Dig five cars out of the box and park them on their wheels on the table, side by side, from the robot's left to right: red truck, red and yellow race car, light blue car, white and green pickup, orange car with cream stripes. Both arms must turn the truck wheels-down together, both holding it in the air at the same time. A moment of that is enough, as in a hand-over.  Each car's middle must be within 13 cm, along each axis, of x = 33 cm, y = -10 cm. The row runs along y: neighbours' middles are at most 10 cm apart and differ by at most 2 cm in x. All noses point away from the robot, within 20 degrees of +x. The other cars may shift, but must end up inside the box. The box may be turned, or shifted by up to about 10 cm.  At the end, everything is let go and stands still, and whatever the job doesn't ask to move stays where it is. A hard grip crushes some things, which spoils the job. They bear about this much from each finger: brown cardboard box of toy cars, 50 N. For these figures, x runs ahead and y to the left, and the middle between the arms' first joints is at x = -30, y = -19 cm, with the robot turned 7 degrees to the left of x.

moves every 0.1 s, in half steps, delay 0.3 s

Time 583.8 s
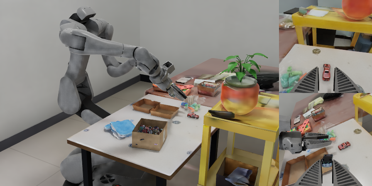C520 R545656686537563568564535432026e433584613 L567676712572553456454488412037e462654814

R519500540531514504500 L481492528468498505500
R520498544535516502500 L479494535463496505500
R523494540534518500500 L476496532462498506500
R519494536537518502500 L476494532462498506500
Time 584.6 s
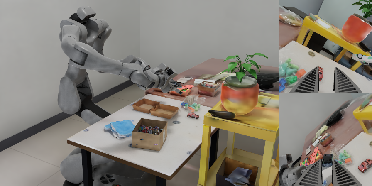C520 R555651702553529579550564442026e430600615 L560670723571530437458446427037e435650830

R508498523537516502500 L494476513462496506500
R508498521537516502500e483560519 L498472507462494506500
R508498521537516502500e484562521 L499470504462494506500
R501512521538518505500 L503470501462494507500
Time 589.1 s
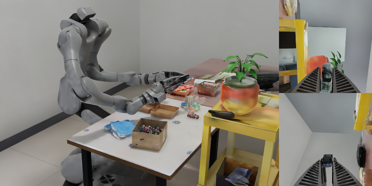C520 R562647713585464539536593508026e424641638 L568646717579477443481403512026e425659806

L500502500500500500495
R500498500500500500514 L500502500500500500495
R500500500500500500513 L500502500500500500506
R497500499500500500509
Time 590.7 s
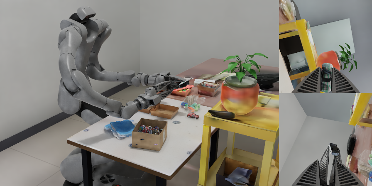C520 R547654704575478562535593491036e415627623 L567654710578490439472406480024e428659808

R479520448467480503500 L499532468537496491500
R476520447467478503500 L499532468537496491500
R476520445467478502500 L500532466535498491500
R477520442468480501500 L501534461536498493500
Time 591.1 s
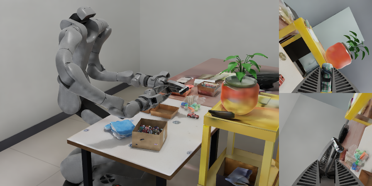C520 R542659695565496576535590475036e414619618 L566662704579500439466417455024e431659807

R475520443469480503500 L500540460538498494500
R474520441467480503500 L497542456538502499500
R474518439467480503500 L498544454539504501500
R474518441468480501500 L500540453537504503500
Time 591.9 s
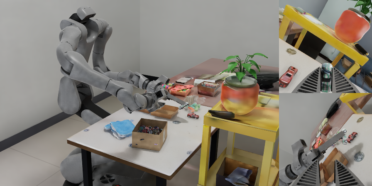C520 R531666673539535585547572449036e421606614 L565679687578530446463454420024e445661799

R478512451468482499500 L504522458535508513500
R477516455468482499500 L504518458533510516500
R477512461468482499500 L502518459533510516500
R479512465466482500500 L504512464533510516500
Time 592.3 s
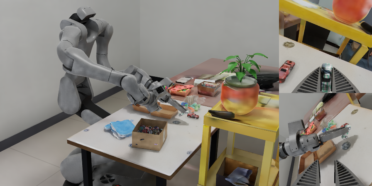C520 R525671663528555579554559440036e424602614 L565687679572550453462472412024e456659786

R479510467468482499500 L502512465531512516500
R483508470467482497500 L501508468531512514500
R483510472467482497500 L500508472528510513500
R484508474465482498500 L501514480518506508500
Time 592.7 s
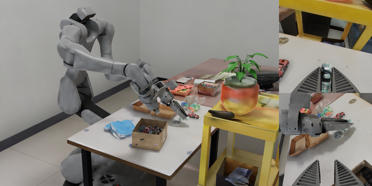C520 R521674655518572567563544436036e425597613 L565692673562569463458489410024e469653771

R487508475465484498500 L500520489510504505500
R489508481465484498500 L502526499e521494510
R489508481465482498500 L501522497e515500518
R490506484467482497500 L506514506499498498514
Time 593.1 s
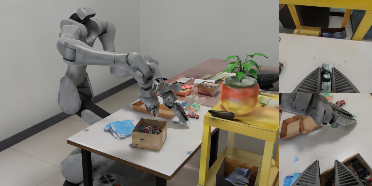C520 R518676650512586550572527436036e426593612 L565696670555578471454499411024e477646762

R493506488467482497500 L504504505499500498514
R493508488465482498500 L498500501500500500509
R494506489465482498500
R495504491467482497500 L486478503
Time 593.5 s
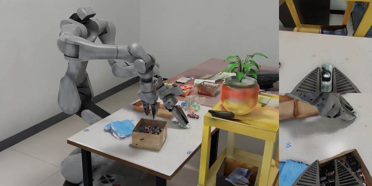C520 R516678647509595529580511441036e428589612 L565699670555578471454499411036e479645763

R495504491467482497500 L478460510
R497502492471486498500 L479456512490502489500
R499500496478488499500 L484460514482502479500
R501500496487494500500 L487466535488500479500
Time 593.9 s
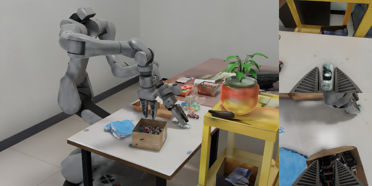C520 R514679644508599507587496451036e432587613 L564695671556578471454500411037e477647765

Re507482502 L492466541495498485500
R499502496e502484499 L493468532498498488500
R505496496 L493474528498500490500
L495480521500500494500
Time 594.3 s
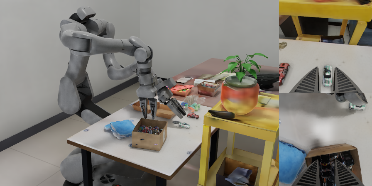C520 R514680644508600498589492456036e435584614 L561686675565567463453497412037e471653772

L497484516498500494500
L496486512498500494500
L498488511498498494500e479508508
L497488510e479508501
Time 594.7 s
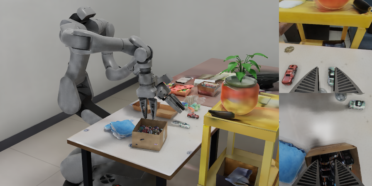C520 R514679644509600498589491456036e435583614 L560681679568563463453499412037e468655777

L493490505497500497500
L496490508
Re500486500 L499492509499500496500
Re500484500 L499492509498500494500
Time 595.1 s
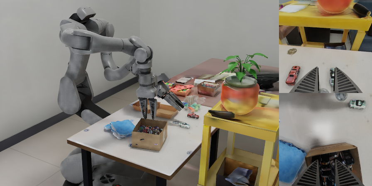C520 R514679644509600498589491456036e435583614 L559679680570560462453499412037e465656779

R506492500 L500496506e487504500
L501498504e489502493
hold
hold
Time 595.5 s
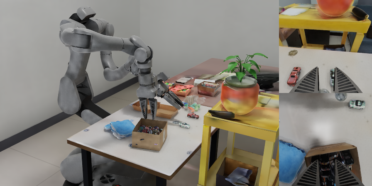C520 R514679644509600497589491456036e435581614 L559678682572557461453499412037e464657781

hold
hold
hold
hold
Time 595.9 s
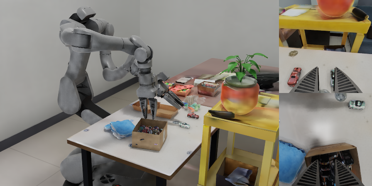C520 R514679644509600498589491456036e435581614 L559678681572558461453499412037e463657780

R498506501
R497508503
R493512505
R495510504
R496510501
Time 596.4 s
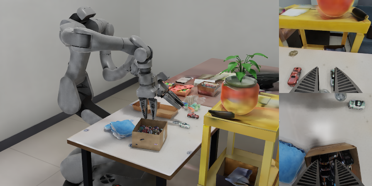C520 R514679644509600497589491456036e435581614 L559678681572558461453499412037e463657780

R496510501
R496512501
R498508501
R500508500
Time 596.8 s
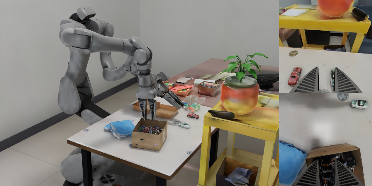C520 R514682645509600497589491456036e435582614 L559678681572558461453499412037e463657780

R502508499e503492501
R502510499e503490501
R506502498
R504506499
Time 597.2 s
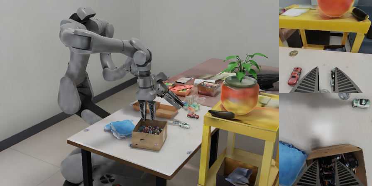C520 R513684645508600498589492456036e436582614 L559678682572558461453499412037e463657780

R502510499
R500514500
R500512500
R500512500
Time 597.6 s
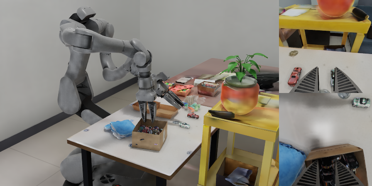C520 R514685645509600497589491456036e436582614 L559678682572558461453499412037e463657780

R500512500
R498514501
R498510501
R500512500e503492501
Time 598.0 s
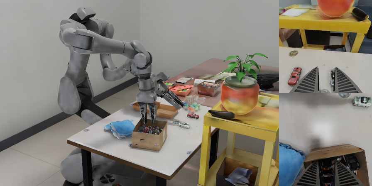C520 R514687644509600497589491456036e436583614 L559678682572558461453499412037e463657780

R502514499e503492501
R508506497
R504504499
R500508500
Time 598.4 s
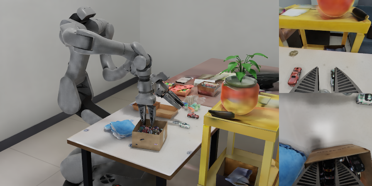C520 R513689645508600498589492456036e437583614 L559678682572558461453499412037e463657780

R500512500
R500516500
R500512500
R500510500
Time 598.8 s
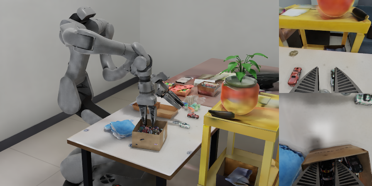C520 R514690644509600497589491456036e437583615 L559678682572558461453499412037e463657780

R500512500
R500514500
R500510500500500500494
R500506500500500500494
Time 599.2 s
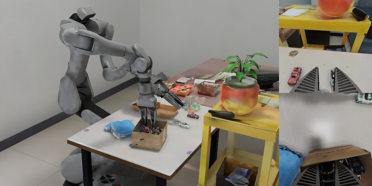C520 R514692644509600497589491456036e437584615 L559678682572558461453499412037e463657780

R500504500500500500488e503490501
R500504500500500500488e502490499
R498500501500500500488
R498500501500500500488
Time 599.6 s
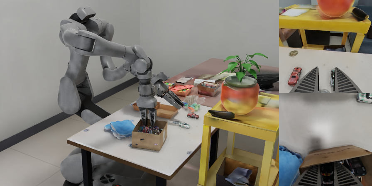C520 R514693644509600497589491456030e437584615 L559678682572558461453499412037e463657780

R498500501500500500504
R497496499
R496492499
R492478496
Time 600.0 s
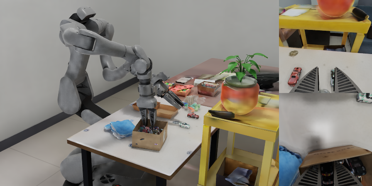C520 R514693644509600497589490456029e437583615 L559678682572558461453499412037e463657780

R491468493
R492452490
R491440488
R498428488
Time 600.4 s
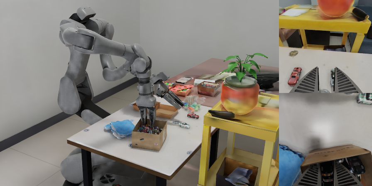C520 R513690645509600498589491456029e436581614 L559678682572558461453499412037e463657780

R504422488
R507430489
R509444501508508499500
R510452516520512501500 Le495500491
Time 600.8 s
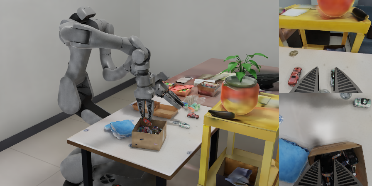C520 R511677644508600498590492456029e434575614 L559678682572558461453499412037e463657780

R520464537529516502500 L487496517492498501500e471510515
R523476551533518503500 L474490533482496502500
R518488555529516504500 L465490551475494503500
R516492556525514504500 L459492557474494503500
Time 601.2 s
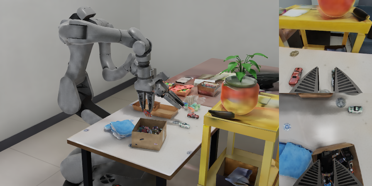C520 R512667648507599510586499449029e433573613 L558677683572557461454497411037e459658783

R515494548520512503500 L462496552477496502500
R515496548520512503500 L462494552477496502500
R519494557522512503500 L459492557473494501500
R518494555522512503500 L459494556475494503500
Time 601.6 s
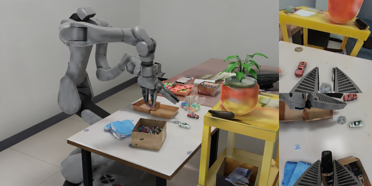C520 R515665660506596528580512442029e435575614 L552674693573550454458481411037e446661795

R519494557522512503500 L456498554475496503509
R521494563522512503500 L455494557473496501509
R519496559520510503500 L458496554475496503505
R517494560522512503500 L461496550475496503500
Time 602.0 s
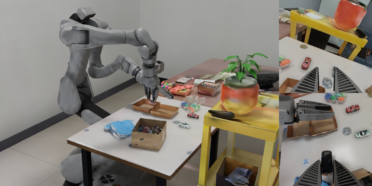C520 R519663672507590543575524438029e437578615 L545671704575542448461464415041e430658809

R520492567525514504500 L461490550471496502500
R517496551520512503500 L466494542477496502500
R517496553522512503500e503538503 L469490539475494503500
R521492563529514504500e499546503 L469478539467494502500
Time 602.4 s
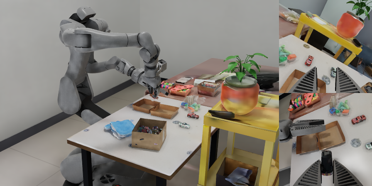C520 R522660686509582557568537437029e439583615 L538668715576531443464448423045e413650821

R508506540519510506500 L479490531477496502500
R510502535520512503500 L481492528477494502500
R517490551529516502500 L479476529468494501500
R515496548534518505500 L478476534465492502500
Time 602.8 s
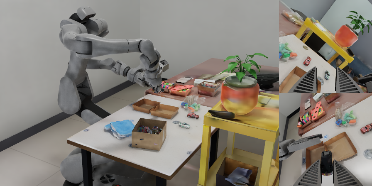C520 R525659697511572568562549439029e439589616 L533665722578522441467434432045e401641826

R514496544534518505500 L481478530467492502500
R515496535532520505500 L484478527467492502500
R512498532532518505500 L484476527467492502500
R508498529534518507500 L486474526465492502500
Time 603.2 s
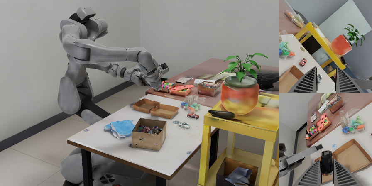C520 R527657708518555582554564445029e436596616 L529659727580508441470420449045e393636826

R507498525534518507500 L487474522462492501500
R506502521534518507500 L491480516468492501500
R503504520534518507500e465552509 L496488512475494501500
R501506519532518507500e465552510 L498492507483496500500
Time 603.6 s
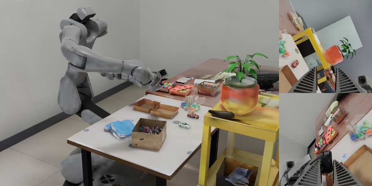C520 R530654714527535590545578456029e430604616 L526653732583494445473408470045e388633823

R499506520534516507500 L499496503492498501500e492502484
R502504516534516507500 L500496500
R505502513534518507500
R500506513532518507500 L500496500
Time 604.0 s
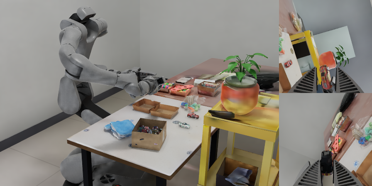C520 R530653718537514592537588472029e423613617 L526652733585488449475405481045e386633820

R499506515532516507500 L499496498
R499506515534516507500
R498506513532516507500
R497510510519510506500
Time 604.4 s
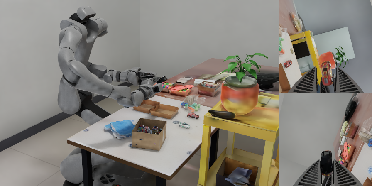C520 R532652721548493587531594490029e419620620 L526652733585488449475405481045e385633819

R498506511521510505500
R502500510530514506500
R500506511528514507500
R498510511521510505500
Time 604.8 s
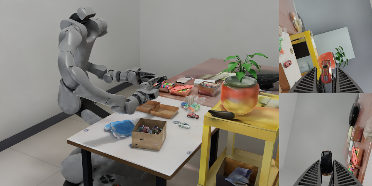C520 R532651722556479580528596505029e416627623 L526652733585488449475405482045e385633819

R498508507511506502500
R499506504e491514510
R500504500
R497506503
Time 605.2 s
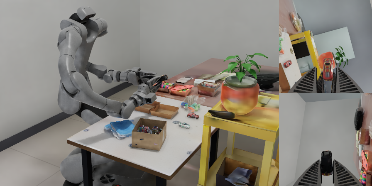C520 R532651724563469572526595518029e414632627 L526652733585488449475405481045e385633819

R497506503
R499504503
R499502503
hold
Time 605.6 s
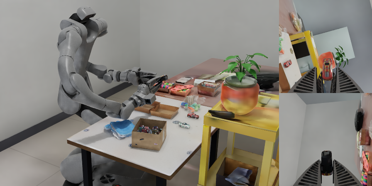C520 R533651723563469571526595518029e413634628 L526652733585488449475405481045e385633819

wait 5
L511498494
L523494487
L529494485500500500495
L525494487499500498495
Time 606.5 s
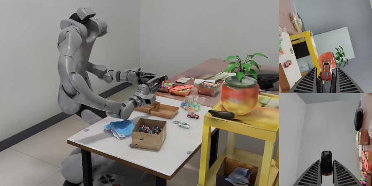C520 R533652724563469571526595518029e413634628 L527651733585487449475405481045e386634819

L519498489
L512504493
L511504494
L511504494
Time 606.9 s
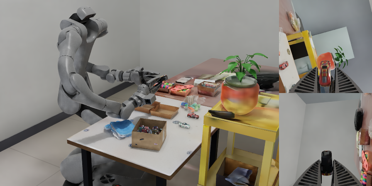C520 R533652724563469571526595518029e413634628 L531650730585486449474405482040e389637817

L511504494
L511504494
L511504494
L509504495
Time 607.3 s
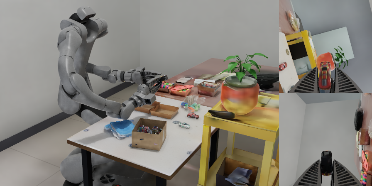C520 R533652724563469571526595518029e413634628 L533649729585486449474405482040e390639816

L505504496501500502495
L502506499501500502495
L500504500501500502492
L501502502500500500492
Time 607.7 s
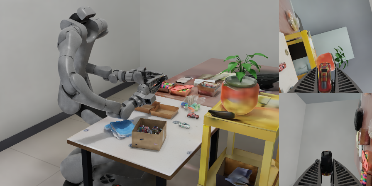C520 R533652724563469571526595518029e413634628 L535649728585487449474405482038e392640815

L501502502500500500492
L500500500500500500492
L500500500500500500492
L500500500500500500495
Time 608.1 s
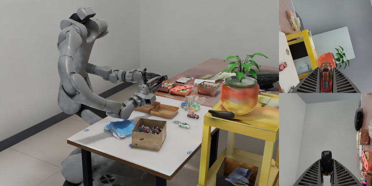C520 R532652724563469571526595518029e413634628 L535650728585487449475405482027e392641815

R500502500500500500514 L500500500500500500495
R500502500500500500509 L500500500500500500506
R499502498500500500506
hold
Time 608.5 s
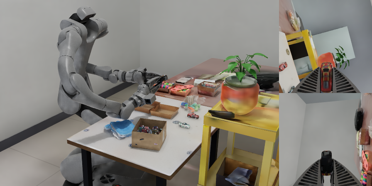C520 R532652724563469571526595518032e413634628 L535650728585487449475405482026e392641815

R486506484
R472512470
R470524452491492505500 L507506495509502501500
R473530437484484508500 L511512490520504501500
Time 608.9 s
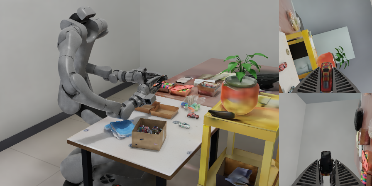C520 R532652723563468571527595518037e413633627 L535650728585487449474405482026e392641815

R490522425479484508500 L516514486525506499500
R498518424479484508500 L518516485525508499500
R502514431481486505500 L516514486523508500500
R504512430479488506500 L515514484526508501500
